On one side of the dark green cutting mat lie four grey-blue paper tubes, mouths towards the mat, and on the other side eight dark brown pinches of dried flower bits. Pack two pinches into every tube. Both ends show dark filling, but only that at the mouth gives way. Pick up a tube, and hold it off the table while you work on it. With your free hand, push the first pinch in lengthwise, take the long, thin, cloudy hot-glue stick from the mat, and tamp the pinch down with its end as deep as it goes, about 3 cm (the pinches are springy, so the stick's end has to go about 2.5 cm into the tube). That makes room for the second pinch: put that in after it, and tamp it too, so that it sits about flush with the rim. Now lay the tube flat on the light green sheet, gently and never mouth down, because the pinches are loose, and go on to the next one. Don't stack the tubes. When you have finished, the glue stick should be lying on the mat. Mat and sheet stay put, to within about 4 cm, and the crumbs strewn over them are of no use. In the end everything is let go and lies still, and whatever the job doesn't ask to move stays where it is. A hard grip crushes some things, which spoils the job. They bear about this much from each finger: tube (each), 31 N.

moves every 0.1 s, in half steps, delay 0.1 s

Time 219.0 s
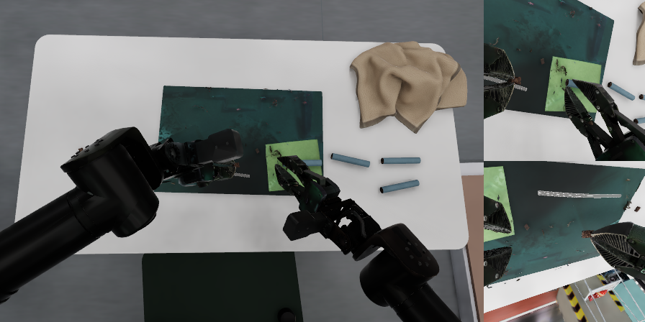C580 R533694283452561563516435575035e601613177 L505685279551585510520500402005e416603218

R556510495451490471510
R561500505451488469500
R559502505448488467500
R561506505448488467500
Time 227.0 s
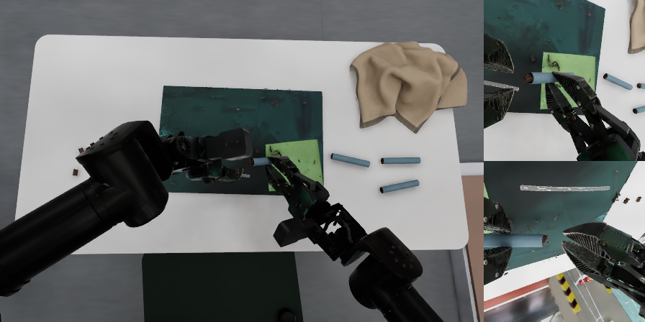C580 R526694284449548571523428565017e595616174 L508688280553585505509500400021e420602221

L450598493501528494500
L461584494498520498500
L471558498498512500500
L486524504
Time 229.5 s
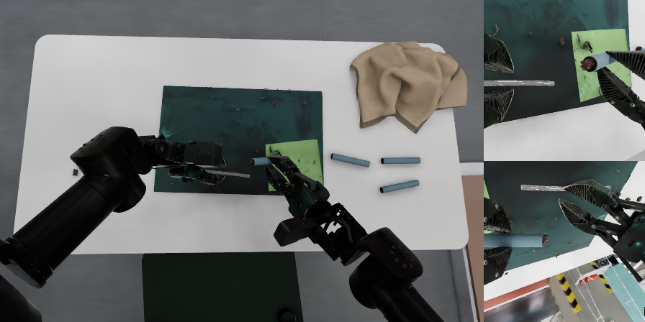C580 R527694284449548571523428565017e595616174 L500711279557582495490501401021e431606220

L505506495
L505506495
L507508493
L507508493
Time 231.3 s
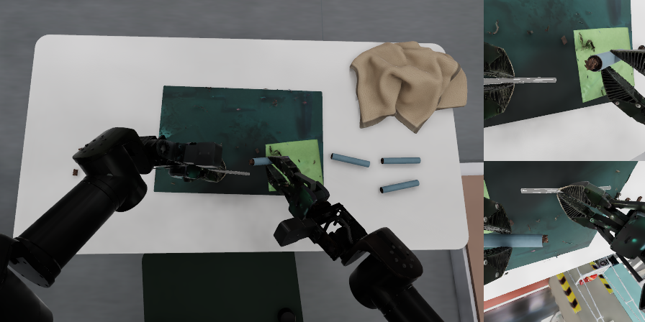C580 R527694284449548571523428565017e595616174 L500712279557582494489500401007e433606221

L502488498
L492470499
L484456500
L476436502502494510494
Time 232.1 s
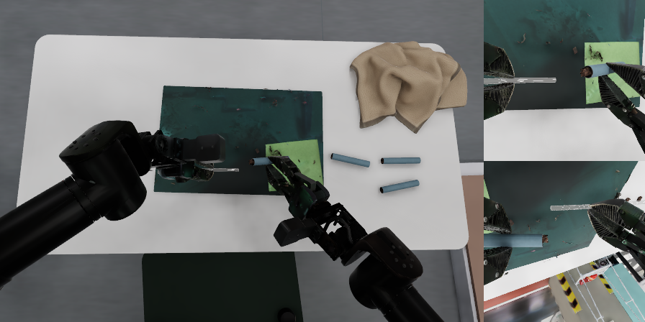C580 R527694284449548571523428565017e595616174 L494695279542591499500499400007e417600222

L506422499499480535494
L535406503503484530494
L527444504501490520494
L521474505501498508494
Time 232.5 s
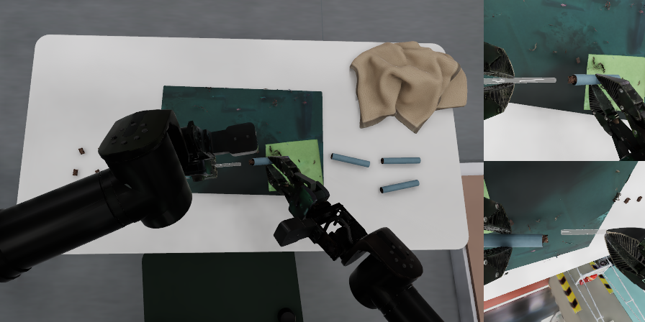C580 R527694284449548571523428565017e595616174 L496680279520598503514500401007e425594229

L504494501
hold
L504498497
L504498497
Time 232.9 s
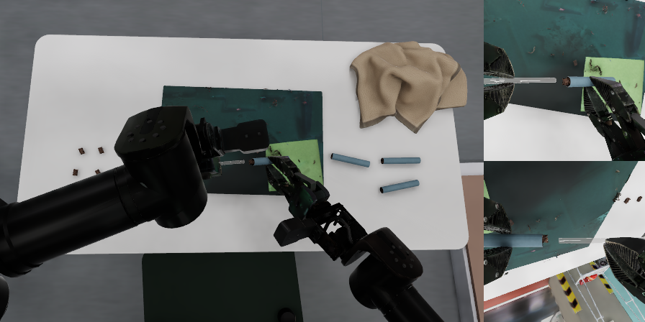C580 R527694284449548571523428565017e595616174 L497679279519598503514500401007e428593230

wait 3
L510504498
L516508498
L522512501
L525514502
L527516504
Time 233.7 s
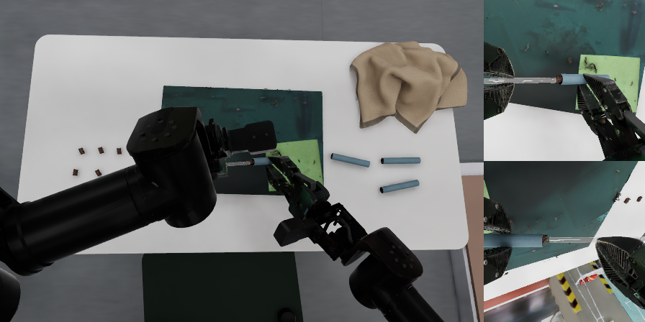C580 R527694284449548571523428565017e595616174 L500681279519598503514500401007e431593231

L529516504
L527516504
L525514504
L517512503
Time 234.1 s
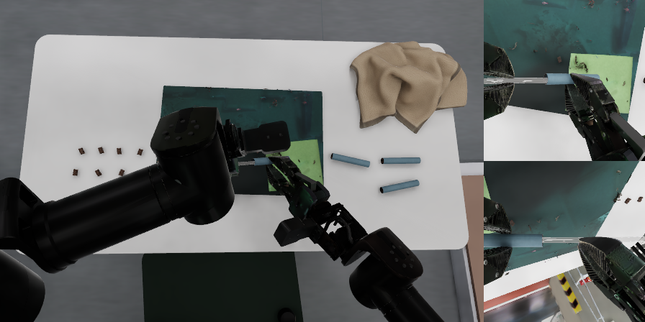C580 R527694284449548571523428565017e595616174 L506683279519598503514500401007e437594231

L512508502
L504506501
L502504502
R496498499
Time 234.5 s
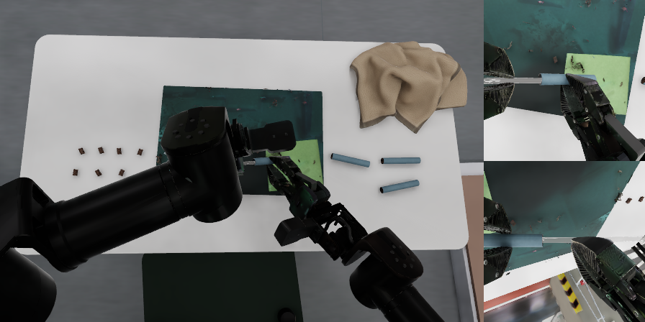C580 R527694284450548571523428565017e595616174 L508684280519598503515500401007e440594231

R496498499
R496498499
R496498499
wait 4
L491494497
L479488495
L467484493
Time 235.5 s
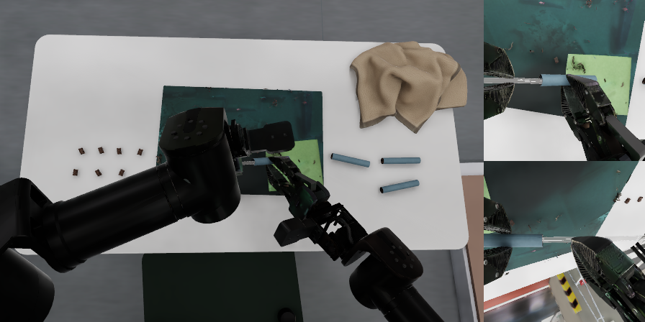C580 R526694284449548571523428565017e595616174 L507684280518598503514501401006e439594231

R508506501 L463484494
R512508502 L461484496
R512506502 L463482498
R509504503 L472492500500498498494
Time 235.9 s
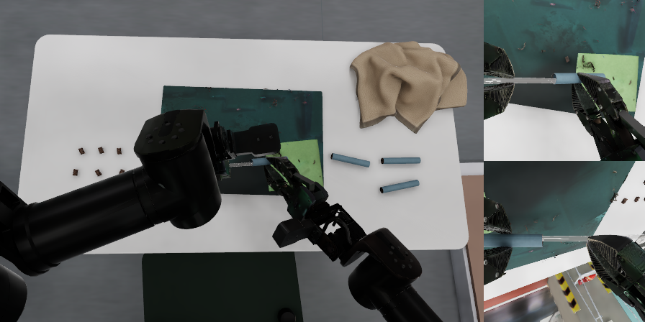C580 R526694284449548571523428565017e595616174 L500681278519598503514500401006e430594230

R506502501 L478504503501498494494
L480540501503498479494
L478572499503498465494
L468598491502496459494
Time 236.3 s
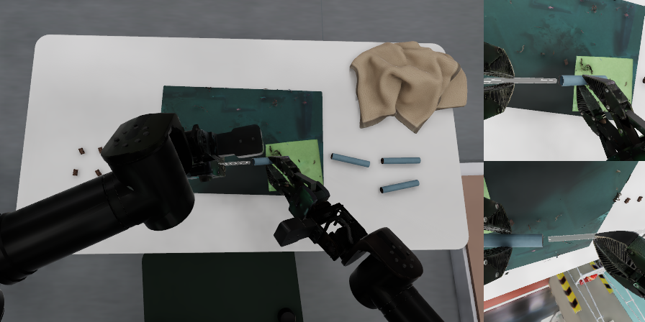C580 R527694284449548571523428565017e595616174 L498687279534594506512501401006e422599224

L469606493502496457494
L470596490499496470494
L471582494499494482494
L486554500500498490494
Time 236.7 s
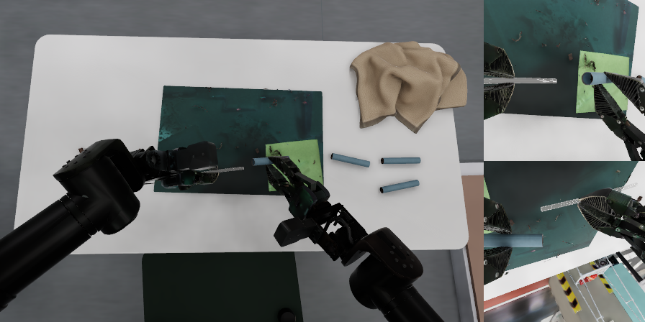C580 R527694284449548571523428565017e595616174 L495705278556582508513500401006e416607213

L488542502
L496526503
L496520501
L494512501
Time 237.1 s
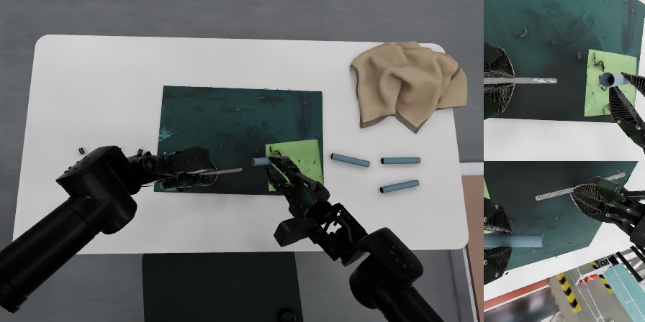C580 R527694284449548571523428565017e595616174 L495711278557582508514500401006e419610212

L494504501
L494502501
L494502501
L494502501
L494502501
L494502501
L496500501
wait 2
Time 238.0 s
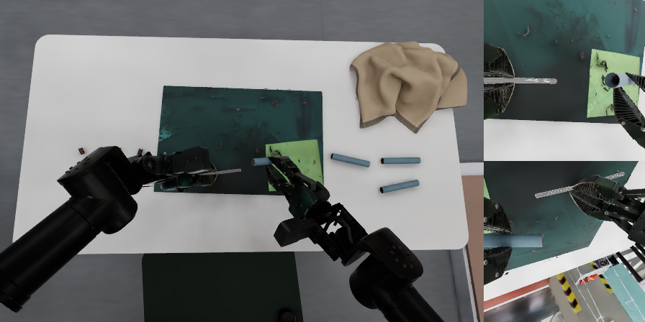C580 R527694284449548571523428565017e595616174 L494712278557582508514500401006e419610212

hold
L500500500500500500516
L500500500500500500516
L500500500500500500513
L500498500500500500506
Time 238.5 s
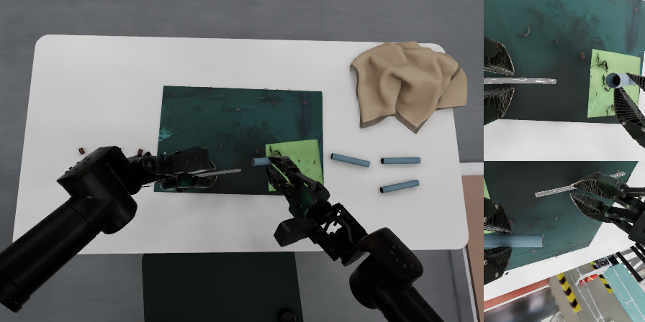C580 R527694284449548571523428565017e595616174 L494712278557582508514500401018e419610212

L500492500
L500484500
L482470499502490498500
L464458500505480495500
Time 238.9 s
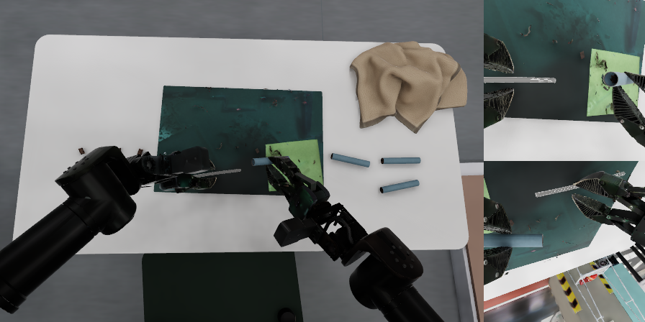C580 R527694284449548571523428565017e595616174 L493710278557582509515500401021e416609210

L422466492508460489500
L396474484512444484500
L368488472510438484500
L374486469509438482500
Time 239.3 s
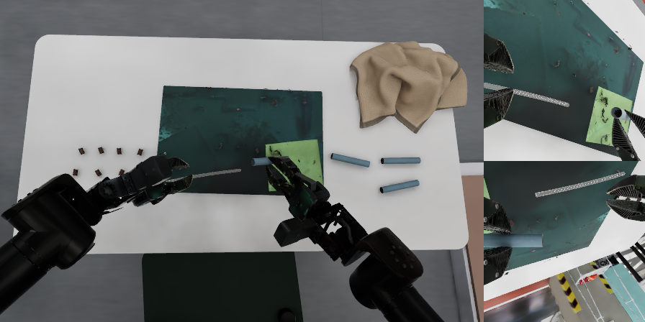C580 R527694284449548571523428565017e595616174 L475703278556576534546506412021e399608195

L370498471512436484500
L368510472512436484500e472498387
L370528467509436482500e496508397
L366538468509434482500
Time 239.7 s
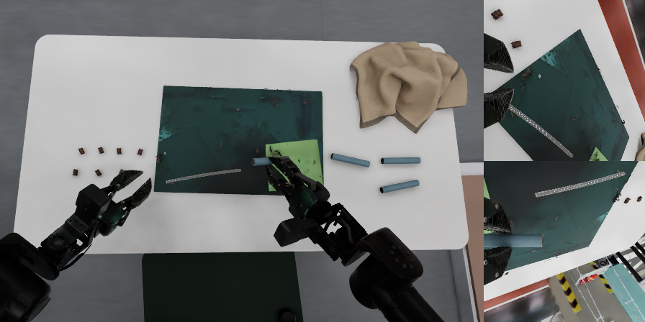C580 R527694284449548571523428565017e595616174 L445701275539562568585504448021e389607172

L400538471504452489500
L440526479503470493500
L475508496503486495500
L491506497
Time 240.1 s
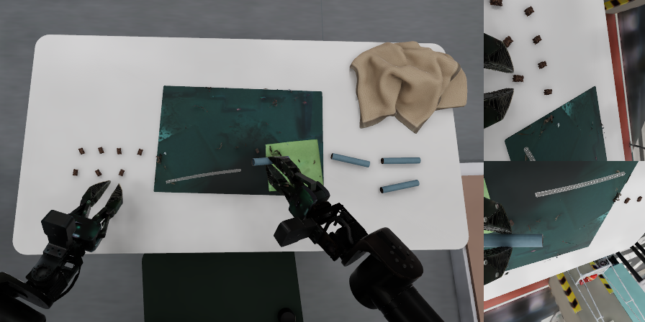C580 R527694284449548571523428565017e595616174 L431706271524558578595501470021e391609163

hold
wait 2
L504506512
L508512523500502500500
L511520533
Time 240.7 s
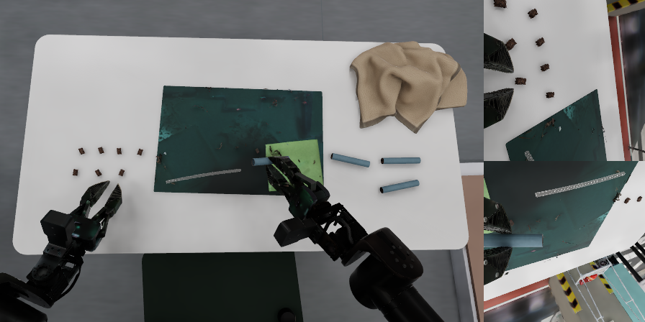C580 R527694284449548571523428565017e595616174 L431707273524558578596500470021e393610163

L512526537500504500500
L510524525
L502518514
L503510504
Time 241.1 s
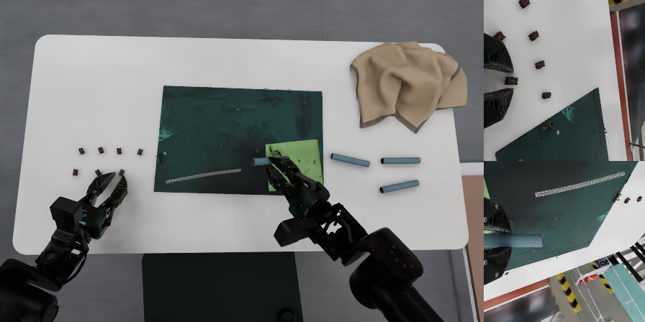C580 R527694284449548571523428565017e595616174 L432712278526557578595500469021e397614168

L504504499
hold
hold
L502500500500500500484
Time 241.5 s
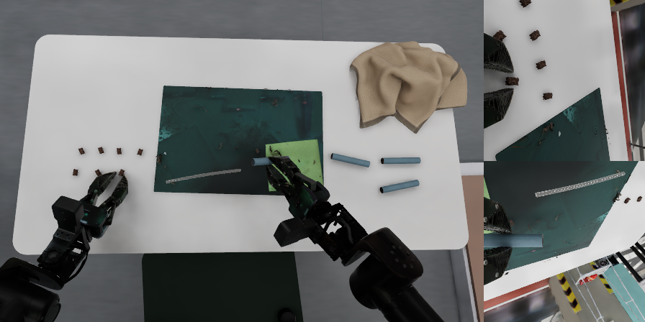C580 R527694284449548571523428565017e595616174 L433713278526558578595500469021e398615168

L504500499500500500484
L502500500500500500488
hold
L502494500
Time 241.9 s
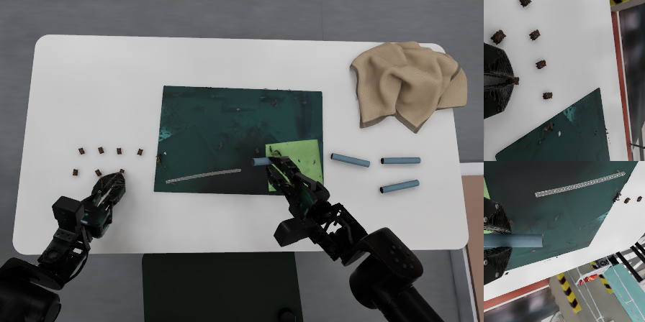C580 R527694284449548571523428565017e595616174 L433713278526558578595500469005e398615168

L502488500
L504476499498502502500
L508468499498506502506
L545458503497520505500
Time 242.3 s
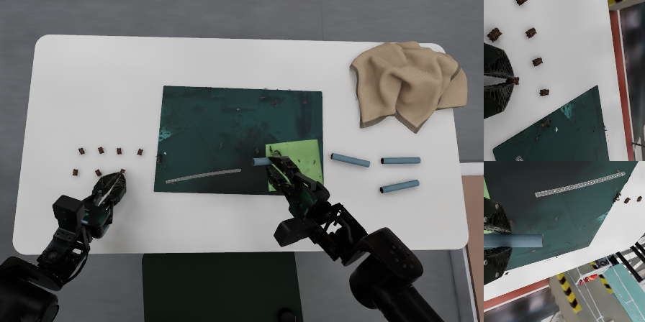C580 R527694284449548571523428565017e595616174 L434709278527558577594500467005e396613169

L575458503492532511500
L609448512490546514500
L623448511488552514500
L626444515490552514500
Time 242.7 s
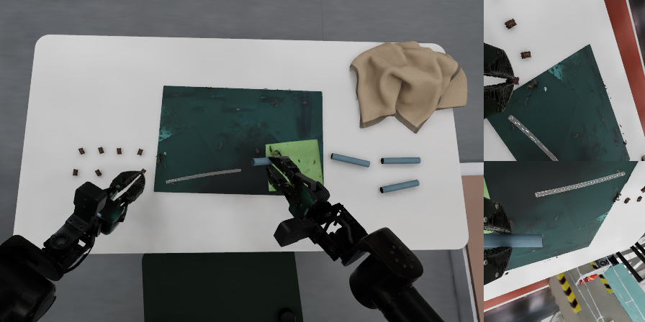C580 R527694284449548571523428565017e595616174 L452702277540567562582504443005e392609175

L626446515492552513500
L630446516492552513500
L630448516490552516500e557500605
L630446518490554516500e572494614
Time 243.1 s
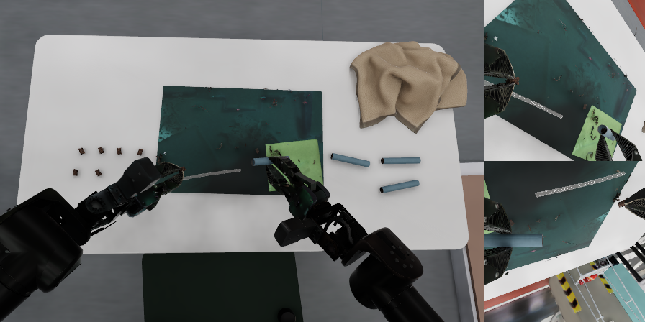C580 R527694284449548571523428565017e595616174 L480693278552579534550504413005e399607196

L630448516490554516500
L610460517492544513500
L598470517494536511500
L565492512497520509500
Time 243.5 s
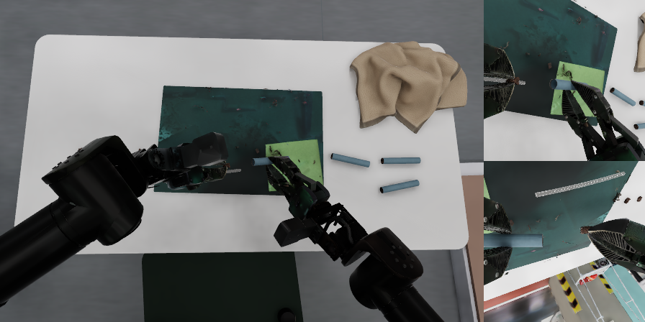C580 R527694284449548571523428565017e595616174 L503685279553584512521500402005e413605214

L544502511501508504500
L521512505
L515508504
L504504501
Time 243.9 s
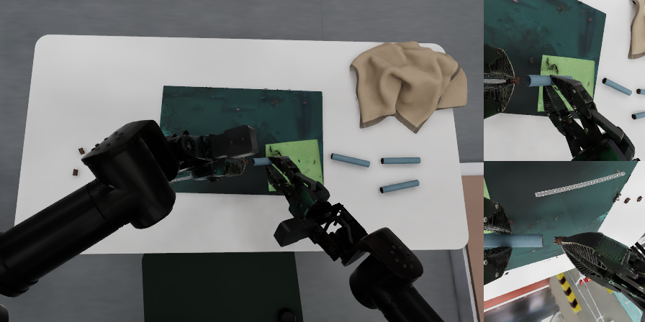C580 R527694284449548571523428565017e595616174 L511686281551586508514500401005e422603221

hold
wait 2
L508504501
L514508502
L520510499
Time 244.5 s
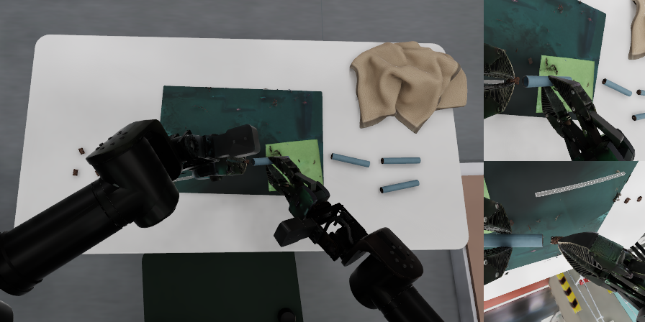C580 R527694284449548571523428565017e595616174 L513686281551586508514501401005e424603221

L520512499
L518510499
L516508502
L508506501
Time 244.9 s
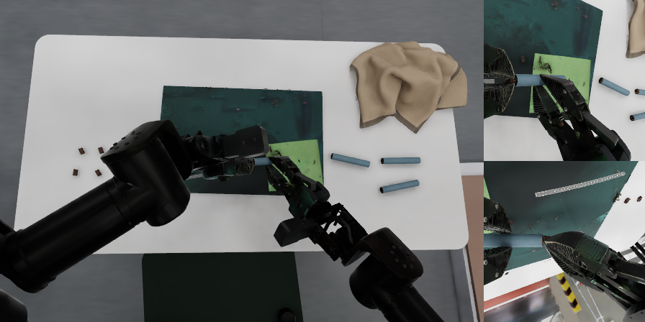C580 R527694284449548571523428565017e595616174 L516688281551586508514500401005e427604222

L504502499
hold
hold
L502500498500500500517
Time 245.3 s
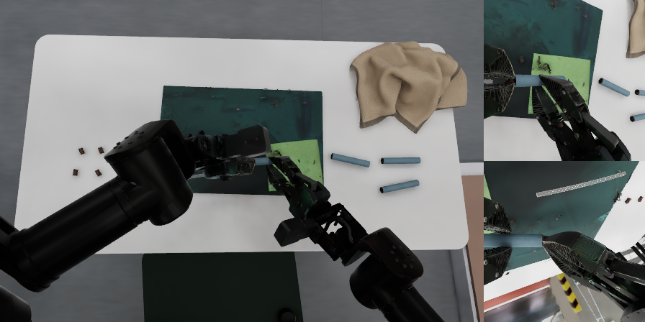C580 R527694284449548571523428565017e595616174 L517688282551586508514500401005e428604222

L502500498500500500517
L502500498498500500513
L500500500500500500506
L494496501
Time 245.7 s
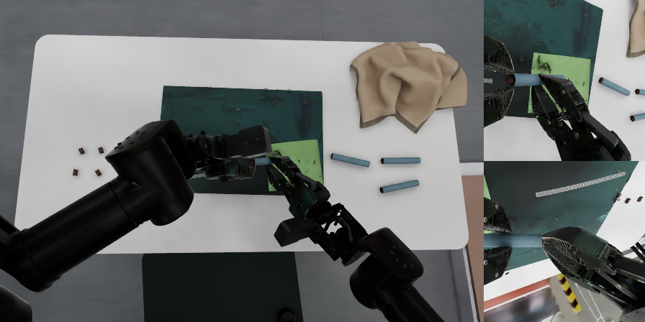C580 R527694284449548571523428565017e595616174 L517689281551586508514500401020e428604222

L490496500
L471494496
L459490494
L443500495498498498500
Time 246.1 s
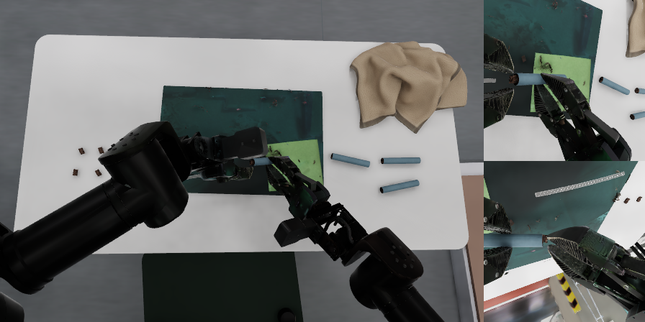C580 R527694284449548571523428565017e595616174 L514687281551586508514501401021e425604221

L436512494499500494500
L430542493502498486500
L432566492501498478500
L432584490499498478500
